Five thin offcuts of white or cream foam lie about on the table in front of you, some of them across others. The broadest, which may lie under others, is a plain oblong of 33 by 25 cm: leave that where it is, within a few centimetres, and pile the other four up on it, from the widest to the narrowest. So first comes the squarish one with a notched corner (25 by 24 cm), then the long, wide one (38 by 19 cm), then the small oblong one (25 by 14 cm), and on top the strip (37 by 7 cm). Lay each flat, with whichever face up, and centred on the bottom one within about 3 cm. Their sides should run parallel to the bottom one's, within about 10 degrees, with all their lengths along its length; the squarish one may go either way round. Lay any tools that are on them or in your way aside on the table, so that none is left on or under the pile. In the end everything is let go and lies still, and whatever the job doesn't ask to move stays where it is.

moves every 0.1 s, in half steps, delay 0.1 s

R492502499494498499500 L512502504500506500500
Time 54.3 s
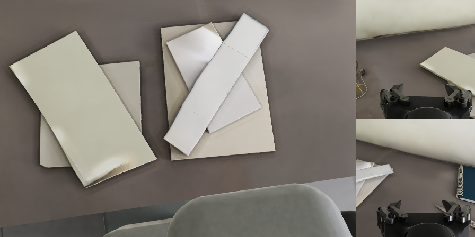C581 R612781313459558571587500550090e596760184 L388777281520557580597503474089e432757160

R486504498488498498500 L523504510500510502500
R464506499472492496500e584448493 L553508522498524502500e462472486
R448510496460490496500e696314463 L580510530497534504500e444462485
R432512494455482491492 L604518536497544506492
R421538476439478489492e760120588 L621520543497550504492
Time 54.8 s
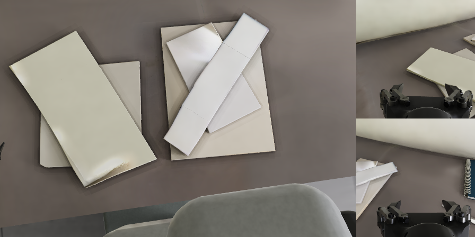C581 R606779315458567561586508550089e613744184 L401778285533559574590504457089e424752160

R399548471434476492490e703154666 L626518547497554504490e405468540
R383552472436474492495e643212720 L624518547497554506495e393462555
R370554474444474498493e589290728 L623522543495554505493
R362552475451474501495e551354722 L625522545495554505495
R364550477461476504493e528416690 L623520545497554506493
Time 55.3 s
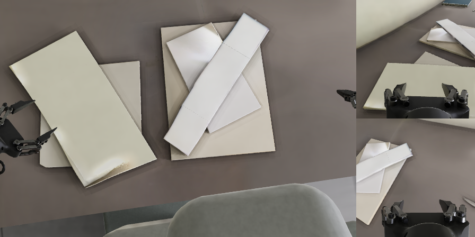C581 R592782313457585531581521555077e646690204 L432783297560563550561506421077e402746174

R369546480471478506495e512460660 L623520545497554506495e422480638
R380540480483480507493e505500614 L620520547497554506493e444490655
R400532481493482507495 L618520546497554506495
R413522487505484507494 L618520548497554506494
R416514495513486508500 L622516551497552504500
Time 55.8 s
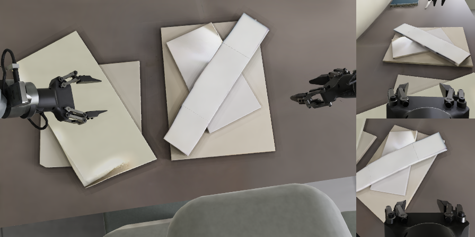C581 R567790311450586513571532563068e650683232 L463788308573567516516505401068e390746211

R416516491519486509495 L621516553497552504495e548512677
R417516489525486508500 L619518553497552506500e558492677
R419516486533486509500 L614520550497552508500
R420516484539484510500 L616520550497552506500
R430520479537486508500 L600520546497546506500e571426656
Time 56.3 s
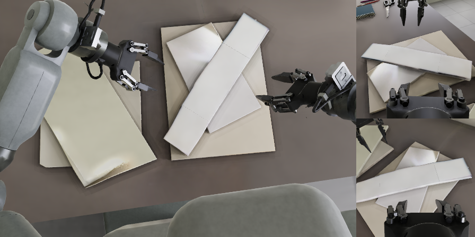C581 R547792313442576528561517577063e650687237 L494792319569569480469503405063e406748253

R437518478535488509500 L581520541497538508500e572416636
R454514481523492508500 L548518532497524508500
R472514482514496504500 L529512523499514506500
R485506492508498501500 L510508512500506502500
R494506489 L504502503e504484513
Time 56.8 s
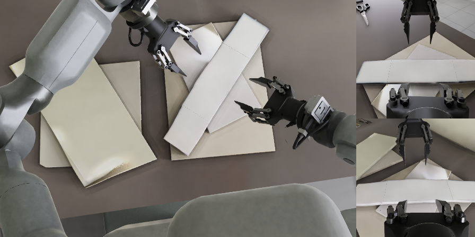C581 R536794312436565542555500584063e649691242 L510795326559571462446500416063e420736278

R497502495 Le497488506
L496502501
hold
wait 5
R498510500 L500510498
R496520499 L501520496
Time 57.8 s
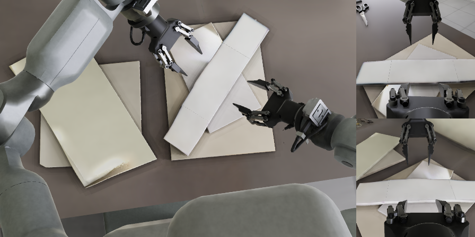C581 R535795311436564542554500584063e649692242 L510795327559571462445500416063e421734279

R492538501 L501540492
R489552504500498500500 L504554488498498502500e495492503
R490544502 L504546488e493482509
R494530501 L493532493
R498520502 L494518499
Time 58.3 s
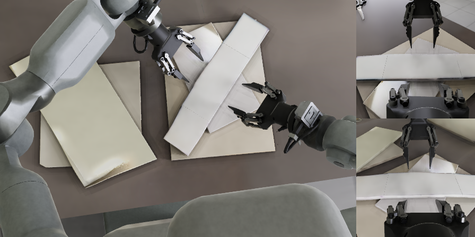C581 R533803311436564541553499585063e648698247 L511804325559571462446500416063e420733280

R502520502 L498516500
R504516503 L500518498e497480510
R502516502 L502518498e496474514
R502510502 L496510499
R504506501 L496506499
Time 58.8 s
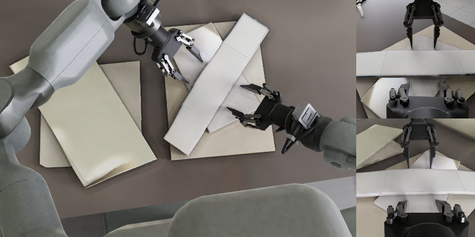C581 R533807311435564541553500585063e647701248 L511807325560571462446500416063e420730281

R504504501 L496504499
R504504501 L498504500
R504504501 L498504500
R504504501 L498504500
R504504501
R504504501
R504502501
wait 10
R496496501 L503494496
R493490505 L505490495
R484486510 L514488490
R478484515 L520488487e493480507
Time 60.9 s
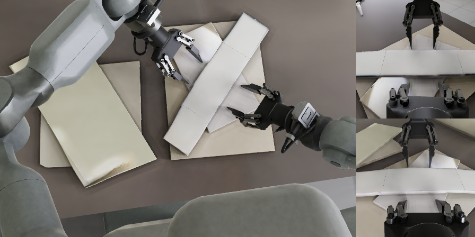C581 R533807311436565541554500584063e647701249 L511807325559571462446499416063e420730282

R471482516 L524486486e495476509
R469482516 L520488485
R474474510 L518480491
R481466505 L511472496
R485448504 L506452501
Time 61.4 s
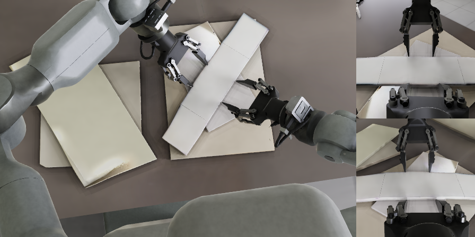C581 R530805313437566541554500584063e647703250 L515806322558572462446499416063e419726283

R488434502 L506438501e481460507
R487438504 L510442502e484458510
R489452504 L506462499
R490472502 L505480497
R488482502 L507488497
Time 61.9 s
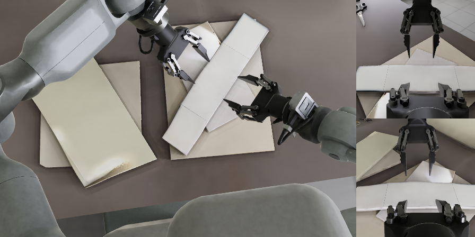C581 R530796314437566541554500584063e648698247 L515796322558572462446499416063e417720284

R488486500 L507492497
R488486500 L507492497
R488486500 L506492499
R488488500 L504492499
R492492501 L504492499
R494494499 L502494500
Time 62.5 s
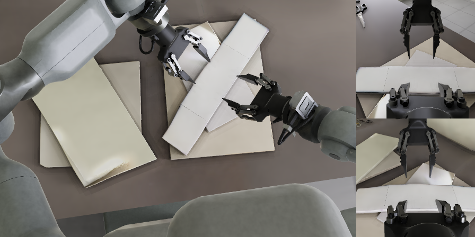C581 R529795314436565541554500584063e648698247 L515796322559571462446499416063e416720284

R496496499 L502496500
hold
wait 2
R504506499 L495506507
R510512498 L490512513
R524534491498502500500 L483530522500502500500
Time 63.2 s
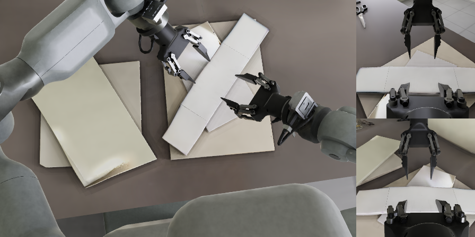C581 R529794314435564541553499585063e648698247 L515795323559571462446500416063e417720284

R532550489 L478544523
R524556489 L483548516e519502509
R509550495 L493546503e515498508
R500538498 L501536496
R498532498 L503528496
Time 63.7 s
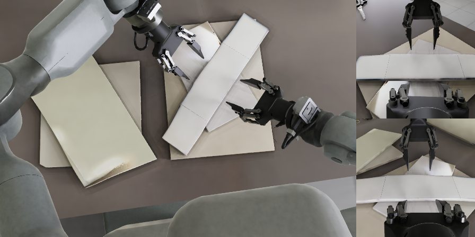C581 R532803313435564542554500584063e648700248 L512804326559571461446500416063e420721286

R493520505 L509518491
R485512508 L516510486
R482498513 L521498483
R481488515 L521494481
R490490511 L512496488e501486506
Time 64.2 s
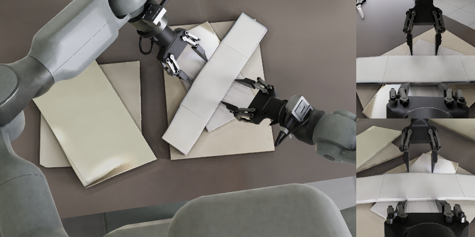C581 R529806314436565541554500584063e646704251 L515806324559571462446500416063e421722286

R493492505 L505498493e503486507
R493494505 L505500493
R493494503 L507502493
R495494503 L507502493
R495494503 L507500493
R495496503 L507500495
R497496504 L507500495
R507498495 L496502501
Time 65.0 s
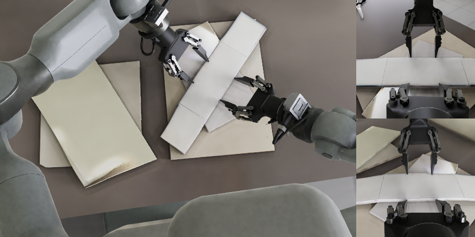C581 R529806315436565541554500584063e646704251 L515806324559572462446500416063e421720287

R518502489 L485506508
R518510489 L487510506
R516522488 L493514503
R505518497 L503510496
R496514499 L507506493
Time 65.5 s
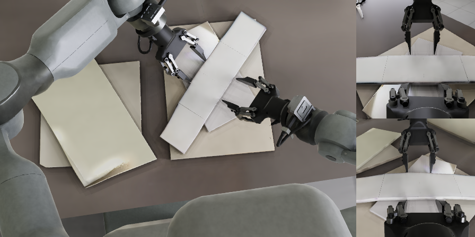C581 R530805315435563542554500584063e647703250 L514807325559571461445500416063e421720287

R491508503 L511504492e503490505
R491504509 L514504488e503488507
R495502507 L509502491
R497500506 L509500491
R497500504 L509500491
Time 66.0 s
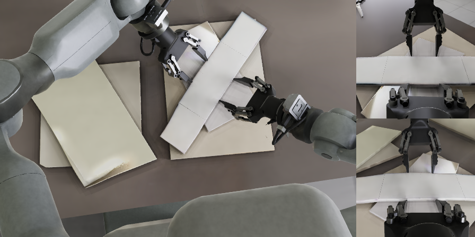C581 R528807315436565541554500584063e646705251 L515807324559572462446500416063e422719287

R497500504 L509500491
R497500504 L509500491
R497500504 L509498491
R497500504 L509498491
R497500504 L509500491
R497492504 L510494489
R499486504 L510486489
R499468504 L510470489
R497454504 L509456491
R497446506 L509450493
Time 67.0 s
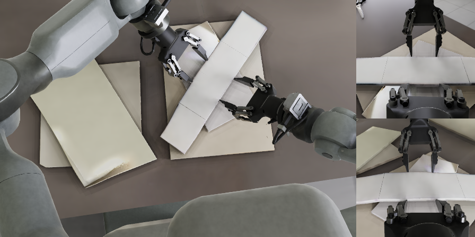C581 R529804315436565541554501584063e646704251 L515804324558572462446499416063e421717287

R497446506 L509450491
R497458506 L509462491
R497468506 L509472491
R497482504 L507486491
R497488504 L507492491
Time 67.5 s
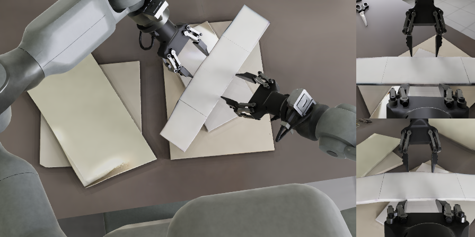C581 R529795315436565541554500584063e648699248 L515796324558572462446500416063e418713287

R497494504 L507498491
R497494504 L507498491
R495494503 L507498491
R495494505 L507498491
R497494504 L507498491
R497494504 L507498491
R497492508502496502500 L507496491498498498500
R497492510502490502500 L505496491498492498500
R500490516502474500500 L505494491499476496500
R501490520502462500500 L504492488499464494500
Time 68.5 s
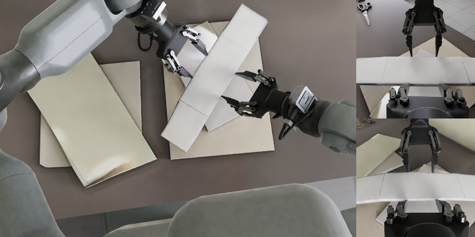C581 R528795315434565537549501587063e648699248 L514795324561572466451499413063e414713285

R503490531502450500500 L504490484499450492500
R503492535502440502500 L505488483497442491500
R498492542502436502500 L506488477497438491500
R495496546502436500500 L508490477499438492500e433548407
R487498543502438502500 L510492475501442492500e451554412
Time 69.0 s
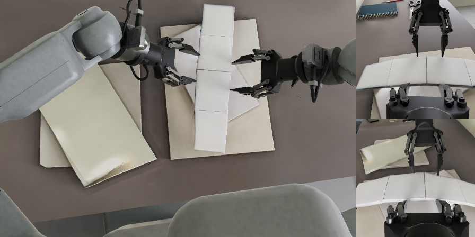C581 R530793320424565499500501600063e644706257 L513794324573568501501500400063e396717269

R484500540500442502500 L513494478501444492500
R483520532500454500500 L513512480501456494500
R480536527500462502500e432530587 L513528482501466494500
R484548514500478502500e451518559 L515538482499482496500
R485550506498490500500 L515542484499494496500
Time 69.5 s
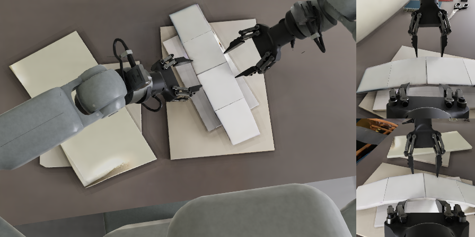C581 R529798327431565468458500591063e630717278 L513799322568566533543501410063e389729253

R490538500 L513530494
R490528497 L511526492
R502518500 L502514488e497492504
R513514506 L489510482e488484496
R525504512 L475500480
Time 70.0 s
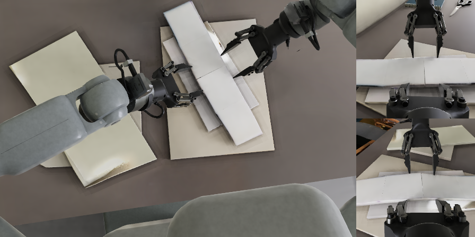C581 R528804328432565466455500589063e626719282 L513806321568565534545500410063e390731251

R538500516e506480503 L464496482
R547484521e510470502 L458480482
R557476523 L455468477
R547478521 L464470484
R534486515 L479478491
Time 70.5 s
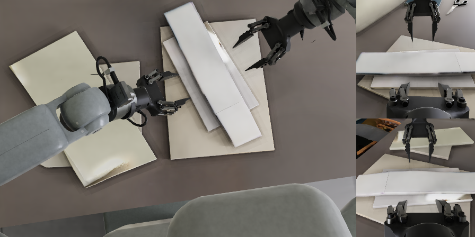C581 R537800332432564465454500589063e626715283 L504802315568565533544500410063e384725245

R519496507 L490490497
R510500503e504488499 L496496499
R506504499e504490501
R508506499
R508506499
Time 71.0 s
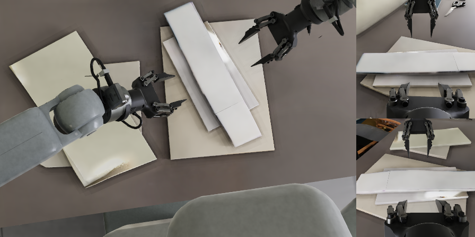C581 R539799334432564465454500589063e627714283 L502800314569565533544500410063e382723243

R506506499
R506504499
R505504497
hold
hold
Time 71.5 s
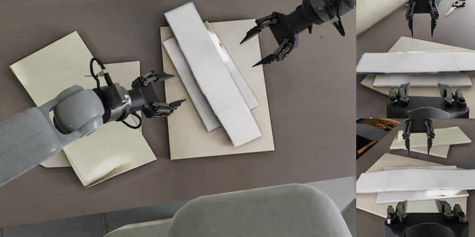C581 R540799334432564465455500589063e627713283 L502800314569565533544500410063e382723243

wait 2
R494510501503498496493 L500510502500500500492
R490520502505494495493 L499520504500500500492
R482530501505490491486 L500534502500498502485
R477536503506488489489 L502544498498498502489
R480532501505492493492 L507542497498500500492
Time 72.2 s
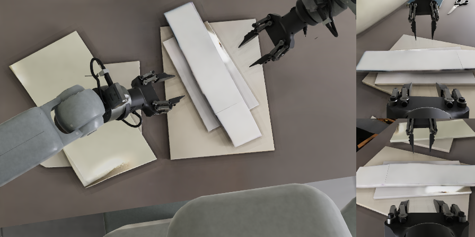C581 R539804334437569465452500588052e625714285 L502803316568564535545501411051e383724243

R482528499e483492522 L506536499
R485516492e489486517 L512522502
R484506487 L519512505
R478496487 L523504508
R478496487 L521502507
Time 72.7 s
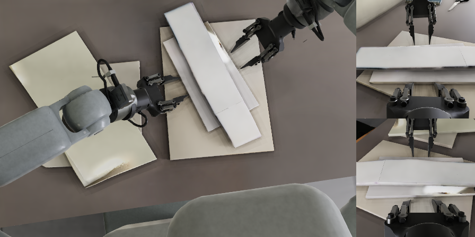C581 R534809333439571465450500587047e622713289 L505809317568564534545500411046e385728246

R485496492 L514500504
R487496492 L510498502
R485496490 L508498501
R485496490 L508498501
R485496490 L508498501
R485496490 L508498501
R485496490 L508498501
R485496490 L508498501
R485486490 L508486501
R485474490 L508476501
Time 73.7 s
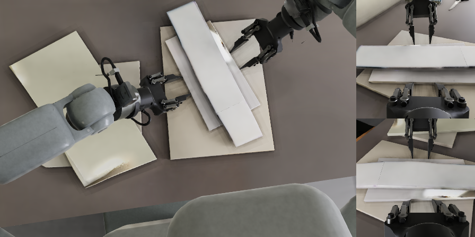C581 R534809333439572466451500587047e623712288 L506809318568565534545500411046e386728247

R485452492 L508452501
R487434494 L510432502
R486440496 L510438503
R487456494e503472505 L512454504
R487476492e499480508 L510474502
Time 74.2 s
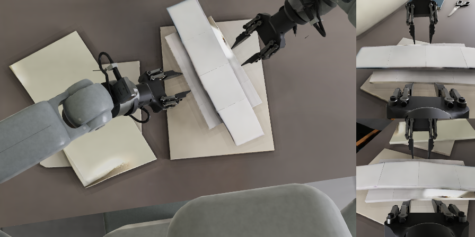C581 R534799333440572465451501587047e625709287 L506800318567566534545500411046e384725247

R487486492 L510484502
R485492490 L508490499
R485492490 L508492499
R485494490 L510492500
R485494492 L510492500
R485494492 L510492500
R485494492 L510492500
R475492488 L499492496
R466492485500494502500 L489490494500500500500
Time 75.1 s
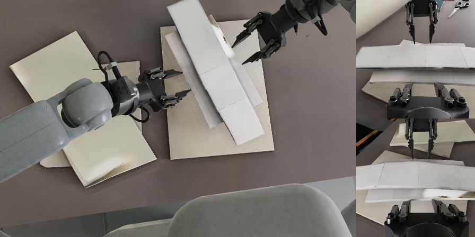C581 R534798333440572466451500587047e625706288 L506798318567566534545500411046e383724246

R437490476499494504500 L462490486498498502500
R417490471499492504500 L442488479497498504500
R389488461500492502500 L416488469497498508500
R373488456500492502500e453498543 L400488465497498510500
R362486453499488504500e442500548 L391490459495496509500
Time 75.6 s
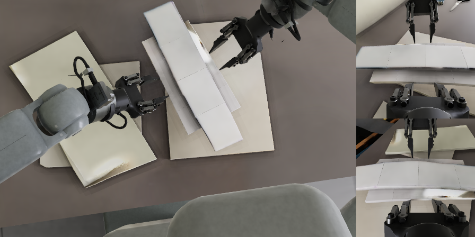C581 R517797328440572465450501586047e620707292 L489797313563570534547500412046e377716235

R364486453500488502500 L391492459495496507500
R362488453500490502500 L389494459497496508500
R362488451499490504500 L389496461495496509500
R362490451499490504500 L389498461495496509500
R362492451500490502500 L388498463495496509500
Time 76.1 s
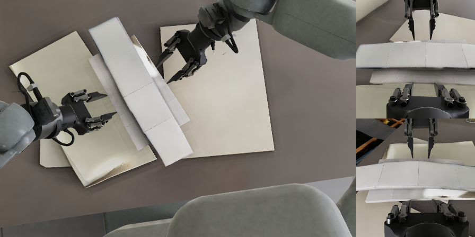C581 R487796320442572461445501584047e605709303 L460796303556576533551500414046e371702214

R365490453499492504500 L390500463495496509500
R371490456499492504500 L396500466495496509500
R397504462499492504500 L421512474495496505500
R418518469500494502500 L440526483497498504500
R449532474 L471538490
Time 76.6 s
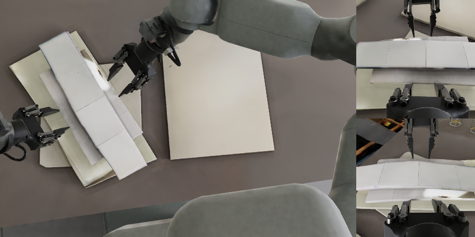C581 R460797312443572459442500582047e586713310 L434797295548582531554500416046e371694200

R469540479 L491546493
R486534484 L507538497
R490524486 L509528497
R503512496 L497514491
R515508506 L482508483
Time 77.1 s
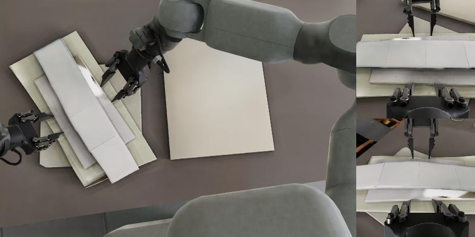C581 R456805311444572459442501581047e580717310 L430806293548582531554500416046e371694200

R533486521 L464488472
R547470535 L451474466
R543464537 L458470473
R530466529 L470472483
R514478512 L487486490e503480492
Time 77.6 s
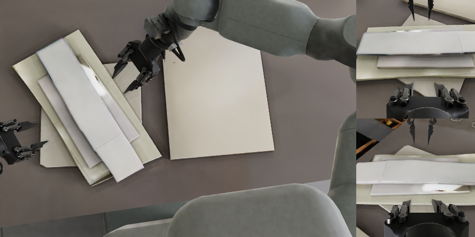C581 R465802316444571458441501581047e585715309 L421801287548582531554500416046e372690194

R503488505 L496496499e500488502
R498494498 L504502499
R498496498 L505502497
R498496498 L504502499
R498496498 L502502498
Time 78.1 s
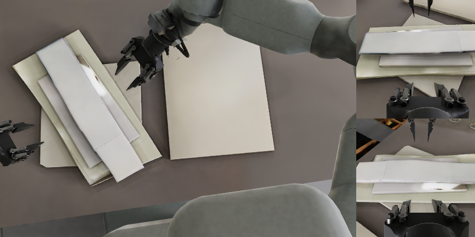C581 R466800317444571458441501581047e586714309 L420800286548582531553500416046e372687192

hold
hold
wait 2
R502510500500502500504 L506510501500498500505
R504520499 L514520504500496500505
R507534495500506500512 L522534501498494500513
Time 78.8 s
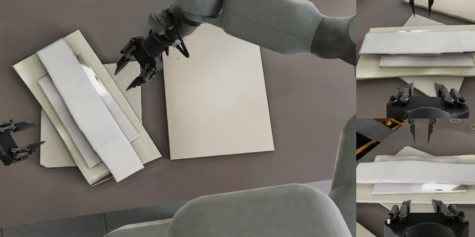C581 R466800317443571458441500581048e587714309 L421801287548582532554501416048e372688193

R509546495500508500511 L528542502498494500510
R507546491500504500508 L522538499498498500508
R502538490 L514530498
R491522493 L509518505
R484510487 L517508511
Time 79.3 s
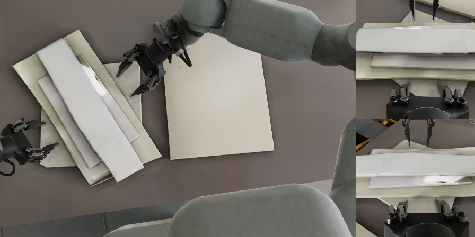C581 R466808316441571460444499583060e588718308 L426809288547582532557500418060e371692198

R480504487 L518502513
R480500483 L520496513
R486500488 L513496508
R488500488 L513494506
R488498488 L513494506
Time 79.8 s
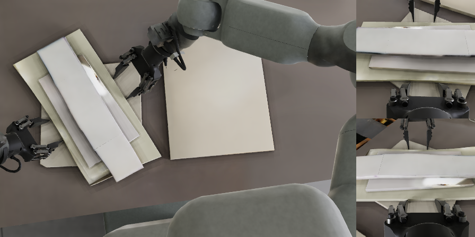C581 R464809315442571461445500583060e586718308 L427810290546583532557500418060e371694200

R488498488 L513494506
R490498488 L513494506
R490498488 L513494506
R490498488 L513494506
R490498488 L513494506
R490488488 L513484506
R490478488 L513474506
R488454488 L513450506
R489436490 L513434506
R489440490 L513442508
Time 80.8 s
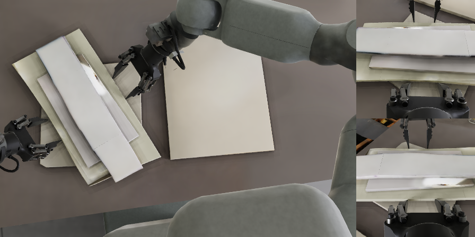C581 R464804315442572461445500583060e587717308 L427805290546583531558499418060e371692198

R489456490 L515458506
R490476486 L516476504
R490486488 L514484504
R490492486 L514490504
R490492486 L514490504
